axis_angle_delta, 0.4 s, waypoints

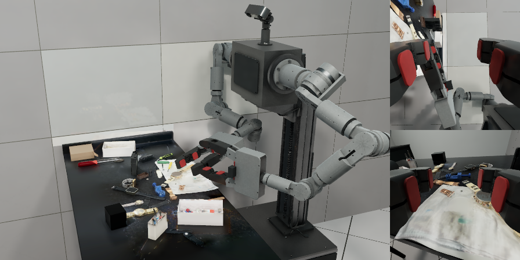R 399 69 73, 92 31 -24, 29 -95 -11, 106. L 360 191 167, 46 -89 0, -4 -2 100, 106. Camera 943 1678 870, -32 -88 -34, -94 34 0

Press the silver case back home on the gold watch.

right position: 0.2 -0.1 1.8; rotation: -0.02 -1.00 0.02 4.0; gripper: 10.5
left position: 0.0 0.0 0.0; gripper: 10.6
